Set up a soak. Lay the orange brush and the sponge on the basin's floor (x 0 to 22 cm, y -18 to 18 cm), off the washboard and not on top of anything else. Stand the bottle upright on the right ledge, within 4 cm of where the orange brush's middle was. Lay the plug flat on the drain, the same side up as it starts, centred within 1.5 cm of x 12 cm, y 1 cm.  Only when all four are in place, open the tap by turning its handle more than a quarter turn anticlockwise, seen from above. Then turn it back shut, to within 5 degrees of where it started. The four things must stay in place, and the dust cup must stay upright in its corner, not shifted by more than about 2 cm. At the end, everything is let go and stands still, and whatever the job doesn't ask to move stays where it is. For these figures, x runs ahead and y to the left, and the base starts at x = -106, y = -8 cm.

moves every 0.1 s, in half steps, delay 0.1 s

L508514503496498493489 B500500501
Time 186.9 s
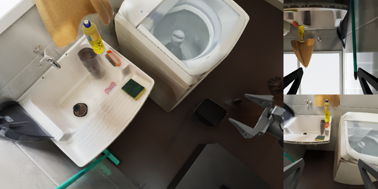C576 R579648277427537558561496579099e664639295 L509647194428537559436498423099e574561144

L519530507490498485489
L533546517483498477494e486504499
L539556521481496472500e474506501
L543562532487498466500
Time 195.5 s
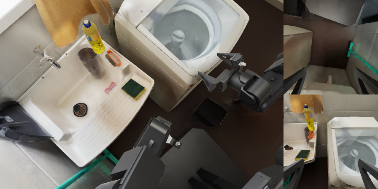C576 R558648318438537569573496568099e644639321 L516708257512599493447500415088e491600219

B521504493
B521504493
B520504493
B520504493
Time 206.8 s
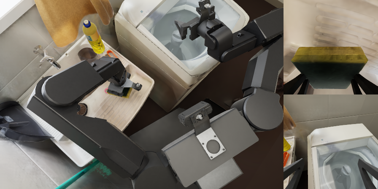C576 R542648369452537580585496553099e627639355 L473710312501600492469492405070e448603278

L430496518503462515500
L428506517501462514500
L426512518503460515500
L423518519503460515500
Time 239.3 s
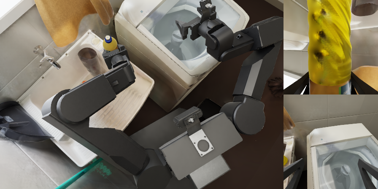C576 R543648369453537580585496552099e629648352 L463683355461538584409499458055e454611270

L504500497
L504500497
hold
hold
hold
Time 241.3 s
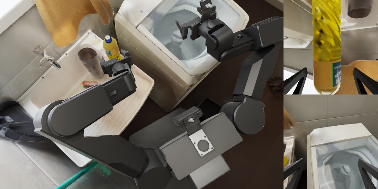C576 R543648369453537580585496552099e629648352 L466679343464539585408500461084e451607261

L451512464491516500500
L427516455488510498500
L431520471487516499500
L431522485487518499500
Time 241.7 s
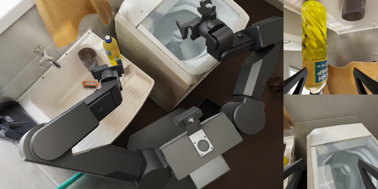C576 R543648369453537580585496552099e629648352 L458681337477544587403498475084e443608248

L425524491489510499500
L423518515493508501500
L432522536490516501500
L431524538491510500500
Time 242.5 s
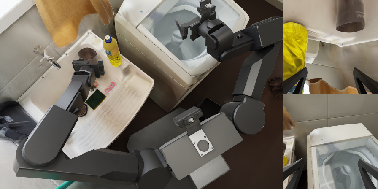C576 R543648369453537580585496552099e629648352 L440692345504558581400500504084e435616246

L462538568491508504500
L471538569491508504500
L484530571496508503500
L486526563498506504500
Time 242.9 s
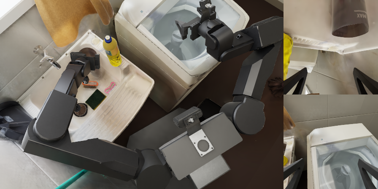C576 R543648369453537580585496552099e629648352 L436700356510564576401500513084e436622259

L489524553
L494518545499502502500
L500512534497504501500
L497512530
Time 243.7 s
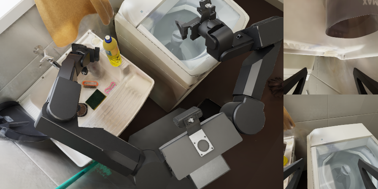C576 R543648369453537580585496552099e629648352 L434706368514566574402499519084e439630271

L503510520
L504510523497502501500
L503508515
L500504512
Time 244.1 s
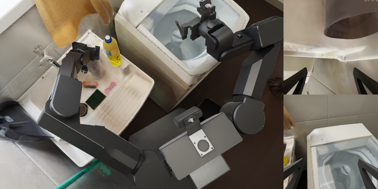C576 R543648369453537580585496552099e629648352 L434708370515567573402499520084e440631274

L503502506
L503502506
L503502506
L503502506
L504502505
L505504503
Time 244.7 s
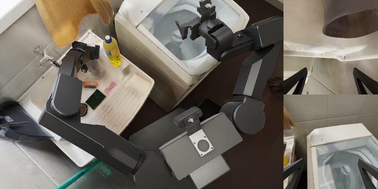C576 R543648369453537580585496552099e629648352 L434707371514567573402499520084e440632274

L502504501
L500504500
hold
hold
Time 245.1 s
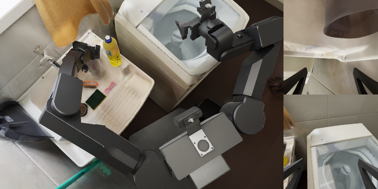C576 R543648369453537580585496552099e629648352 L434708371515567573402499520084e441632275

hold
L504510518503500499491
L508518536503500499491
L507518529500500500482
L504514525500500500482
L500508525502500501483
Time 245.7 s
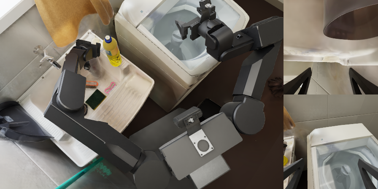C576 R543648369453537580585496552099e629648352 L436711376515567573402500520063e442636280

L501516528502498501493
L505516521
L502510513
L497508510e513506514
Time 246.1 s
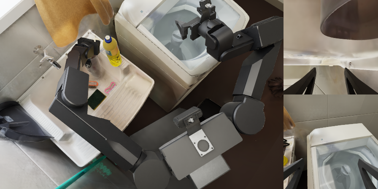C576 R543648369453537580585496552099e629648352 L437713381515566574402500520051e444639283

L497510510e514508517
L496516507
L496516507
L496516507
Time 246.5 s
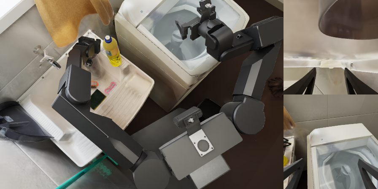C576 R543648369453537580585496552099e629648352 L437714383515566574402500520051e446640286

L497512505
L499506502
L496502500
hold
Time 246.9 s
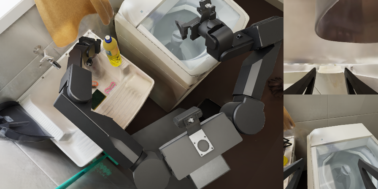C576 R543648369453537580585496552099e629648352 L437716384515566574402500520051e446641287

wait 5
L498502499499500502495
L500502500500500500495
L500502500500500500491
L500500500500500500491
L500500500500500500491
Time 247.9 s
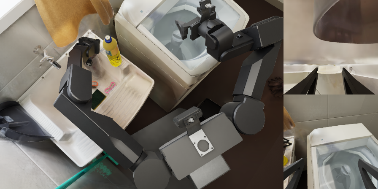C576 R543648369453537580585496552099e629648352 L437716384514566574402499520042e446641287

L500500500500500500491
L500500500500500500495
L500500500500500500495
L504486493500500500495
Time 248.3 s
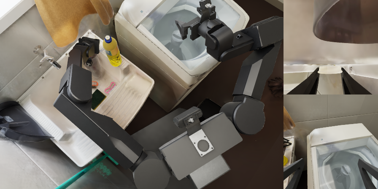C576 R543648369453537580585496552099e629648352 L437716384514566574402499520039e446641287

L506474485500500500506
L516472475
L515476469
L516488468
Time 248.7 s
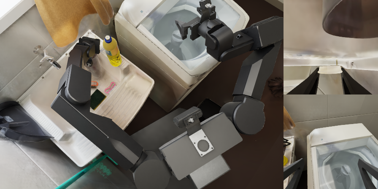C576 R543648369453537580585496552099e629648352 L438712381514566574402499519039e446638285

L516496470
L511494481
L507492483
L506492485
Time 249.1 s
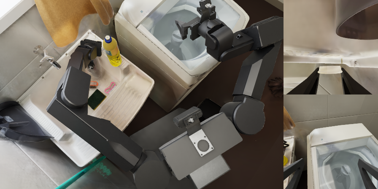C576 R543648369453537580585496552099e629648352 L441712378514566573402500519039e445634282

L506492481
L508490482
L507490483
L504492489
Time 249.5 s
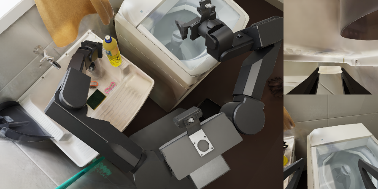C576 R543648369453537580585496552099e629648352 L442711375514566573402500519039e445632280

L500496491
L497496494
L497494494
L496494495
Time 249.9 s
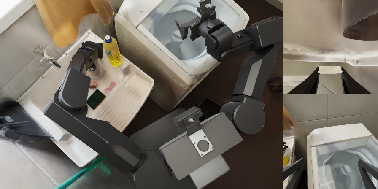C576 R543648369453537580585496552099e629648352 L443711375515566573402500520039e445631280

L496494495
L497496496
hold
hold
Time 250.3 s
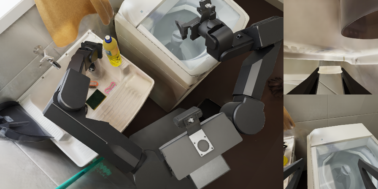C576 R543648369453537580585496552099e629648352 L442710374514566574402500519039e445631279

hold
hold
L490498476496494500500
L481496451492488498500
L478492433489484494500
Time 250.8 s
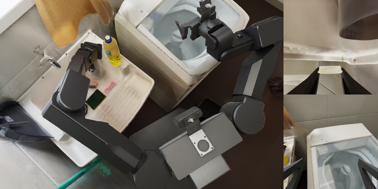C576 R543648369453537580585496552099e629648352 L441710372512567573401499517039e444629277

L480498428487484495500
L484500425487484495500
L495502454493490496500
L493508455491490495500
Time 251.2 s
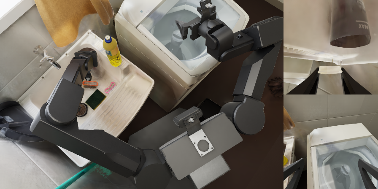C576 R543648369453537580585496552099e629648352 L435708359505572569400502505039e441623267

L482516445487482495500
L474512435487480495500
L474520440485478494500
L470534442483474493500e501494489
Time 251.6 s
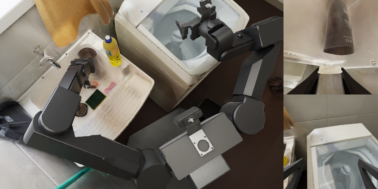C576 R543648369453537580585496552099e629648352 L430709348498577563401504491039e439620262

L480532457487482495500e503498499
L475538463485482499500
L472544464484476496500
L477542471488482498500
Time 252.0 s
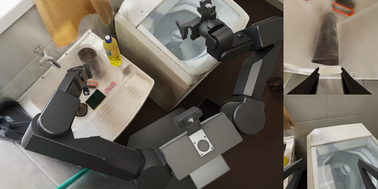C576 R543648369453537580585496552099e629648352 L424715339490583555404505474039e439619260

L477550467487482495500
L472564460482476492500
L472560464483480493500
L472558471487480495500
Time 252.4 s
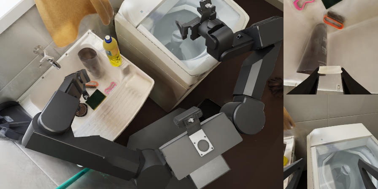C576 R543648369453537580585496552099e629648352 L419722332485588545408505461039e438621262

L464562474486476497500
L465570472486478497500
L473576478488482498500
L479578488492486498500
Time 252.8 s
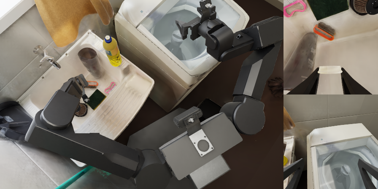C576 R543648369453537580585496552099e629648352 L413733327482592535415503447039e436627265

L482584492492488498500
L490558497494492499500
L496556507496494500500
L497566514
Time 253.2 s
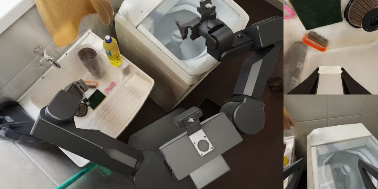C576 R543648369453537580585496552099e629648352 L409745324480594529419501441039e434636270

L498588508495496497500
L499564502495496497500e512546541
L497556510498496499500e516544541
L491560511498496504500
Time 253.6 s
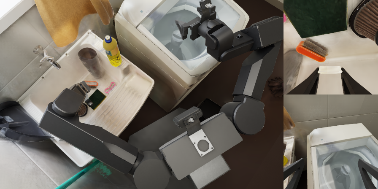C576 R543648369453537580585496552099e629648352 L409757324481595527421501439039e435645275

L494574503496494500500
L503564499495496497500
L502546508
L505538512
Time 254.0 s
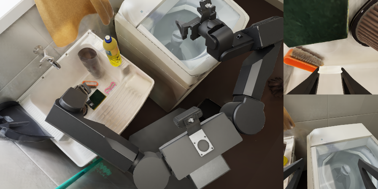C576 R543648369453537580585496552099e629648352 L407767324480595524422499437039e436653280

L506540506e519532528
L510538503e520528529
L501530503
L502526501
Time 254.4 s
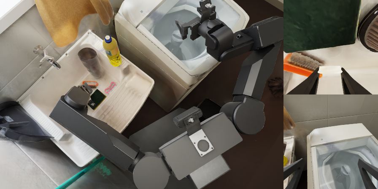C576 R543648369453537580585496552099e629648352 L408771325480595525422500437039e438657283

L503528499
L504528502
L505530503e516526520
L505526503e519522524
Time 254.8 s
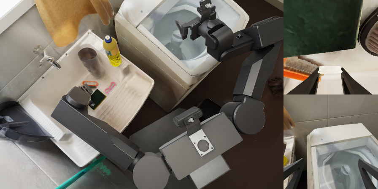C576 R543648369453537580585496552099e629648352 L408774325480595525423501436039e438659284

L504520502
L502516501
L504516500
L504516500
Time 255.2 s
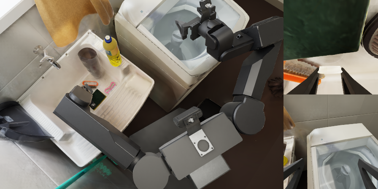C576 R543648369453537580585496552099e629648352 L408775325480595525423500437039e440660286

L504516500
L504514500
L504510500
L504506502
L502504501
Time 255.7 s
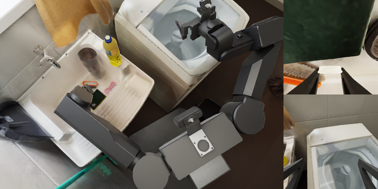C576 R543648369453537580585496552099e629648352 L408776325480595524423500437039e440661287

L500504500
hold
hold
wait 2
L503502499500500500514
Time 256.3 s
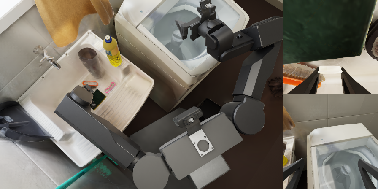C576 R543648369453537580585496552099e629648352 L408776325480595525423500437039e440661287

L502502501500500500514
L503504499500500500509
hold
hold
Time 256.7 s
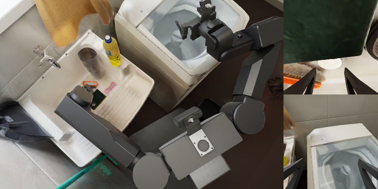C576 R543648369453537580585496552099e629648352 L408776325480595525423500437051e440661287

hold
L501476498
L500450500
L503412499
L501386503505496503500
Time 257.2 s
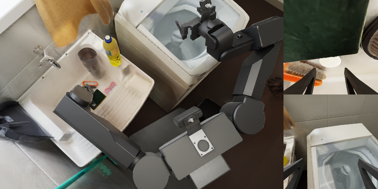C576 R543648369453537580585496552099e629648352 L409772325480595524422499437051e441657286

L508380490504492502500
L517386482503492499500e517392466
L518384480503494499500e523392462
L514380483503496504500
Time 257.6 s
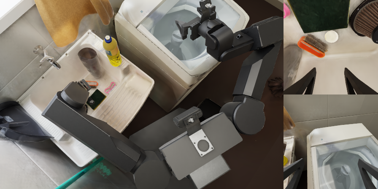C576 R543648369453537580585496552099e629648352 L410750323477594525426500432051e443637280

L517380489
L519380490504500502500
L510380490505502503500
L511378492504504502500
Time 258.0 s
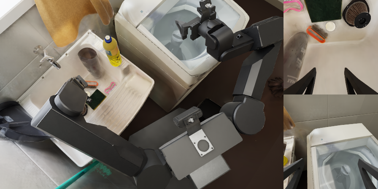C576 R543648369453537580585496552099e629648352 L413727321476594526428500431051e448618271

L504378493504506505500
L503378495506508506500
L503378495506506506500
L503376495506506506500
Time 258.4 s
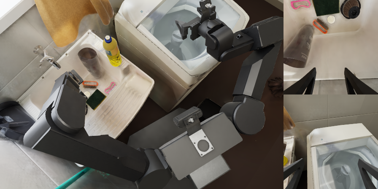C576 R543648369453537580585496552099e629648352 L414704319476593528426501433051e454604260

L498376499508512502500
L490374501512514500500
L474374506517516494500
L460372510522520489500
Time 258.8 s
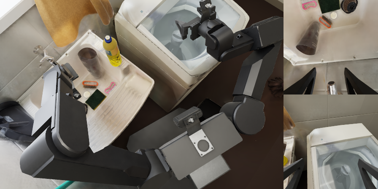C576 R543648369453537580585496552099e629648352 L416682319482593533419504442051e459595249

L451380519524520486500
L449386527526522487500e462518465
L447412539523518492500
L447448542519510494500
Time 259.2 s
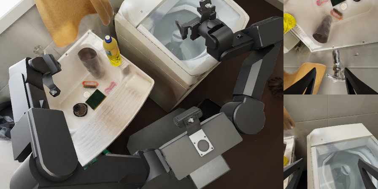C576 R543648369453537580585496552099e629648352 L410661322499589545411520460051e454597240

L460478540513508493500
L466482529510506494500
L473480519511502497500
L478486515508502498500
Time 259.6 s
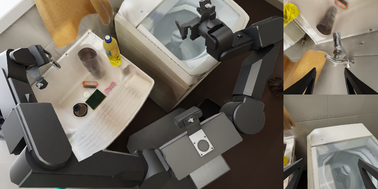C576 R543648369452537580585496553099e629648352 L405656329507586551409526468051e448602244

L482494513506504497500
L481496514505502498500
L483496511505500498500
L485494510505500498500
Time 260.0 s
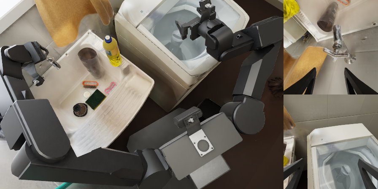C576 R543648369452537580585496553099e629648352 L402656333509584553409528471051e446605247

L485496510505502498500
L485496510505502498500
L487496507
L490496501
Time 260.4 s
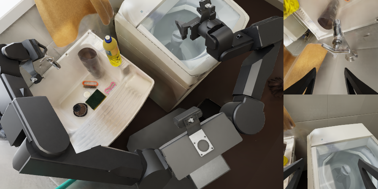C576 R543648369452537580585496553099e629648352 L401655335511583555408530473051e445607249

L494496499
L496496498
L496498498
L495500497
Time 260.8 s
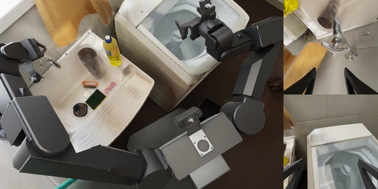C576 R543648369452537580585496553099e629648352 L401655335511583555408530473051e445607250

L495500497
hold
hold
hold
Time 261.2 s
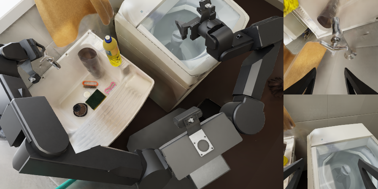C576 R543648369452537580585496553099e629648352 L400654335511582556409530473051e444607249

hold
L503520506500500500495
L505534512500500500495
L507534508498500499494
L510534508
L510532508
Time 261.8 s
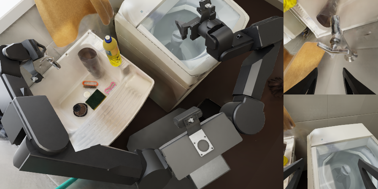C576 R543648369452537580585496553099e629648352 L400657337510581558409531473045e444608250

L510534508
L511532506
L507524504
L507520504
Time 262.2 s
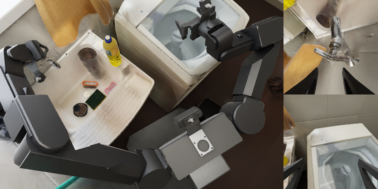C576 R543648369452537580585496553099e629648352 L400661338511581558409532473044e443610252

L507522504
L509526505
L511526506
L509524505496504500500
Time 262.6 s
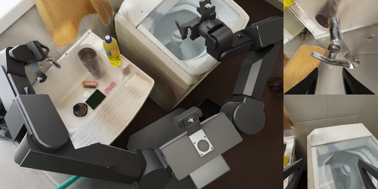C576 R543648369452537580585496553099e629648352 L400663339511580558409532473044e443610252

L510516503
L506510501
L508504502
L505502503
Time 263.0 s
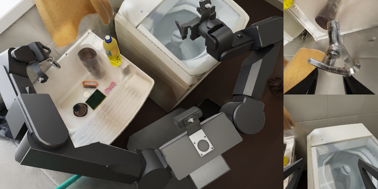C576 R543648369452537580585496553099e629648352 L400665339512581557409532473044e442611253

L505502503
L505502503
L504502502
hold
hold
